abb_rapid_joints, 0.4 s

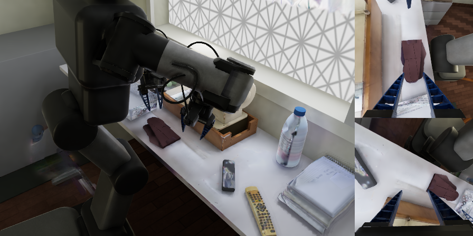R joints -61 -54 74 -108 103 -74 -57, 259 -117 104, -19 9 -98, -57 80 19, 69. L joints -8 46 -25 -119 -111 -78 -43, 212 119 100, -10 -53 -84, -99 -6 15, 48. Camera -269 -942 863, 40 71 -58, 87 -49 0
T_ROB_R: MoveAbsJ [-61.1,-53.7,74.3,-108.4,102.7,-74.2,-57.2], vmax, fine, tool0;
T_ROB_R: g_MoveTo 69.4;
T_ROB_L: MoveAbsJ [-8.3,46.2,-25.4,-119.5,-111.1,-78.4,-43.0], vmax, fine, tool0;
T_ROB_L: g_MoveTo 48.5;

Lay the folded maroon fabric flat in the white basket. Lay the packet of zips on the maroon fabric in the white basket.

T_ROB_R: MoveAbsJ [-59.8,-64.6,77.0,-105.8,105.5,-71.6,-77.8], vmax, fine, tool0;
T_ROB_R: g_MoveTo 70.1;
T_ROB_L: MoveAbsJ [-28.7,29.8,-42.2,-108.0,-128.0,-85.7,-63.1], vmax, fine, tool0;
T_ROB_L: g_MoveTo 49.8;
